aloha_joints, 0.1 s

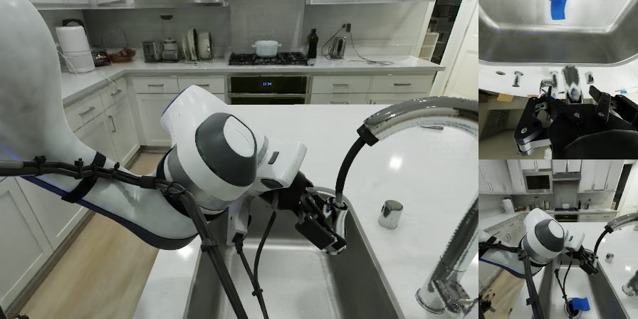R joints -31 22 -5 -108 -74 167 86, 624 -436 152, 42 -61 -67, 82 57 -1, 88. Camera 243 -509 498, 70 52 -50, 59 -81 -2
[-0.550, 0.379, -0.096, -1.880, -1.288, 2.911, 1.505, 1.00]

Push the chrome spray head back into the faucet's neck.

[-0.548, 0.375, -0.097, -1.869, -1.302, 2.920, 1.516, 1.00]
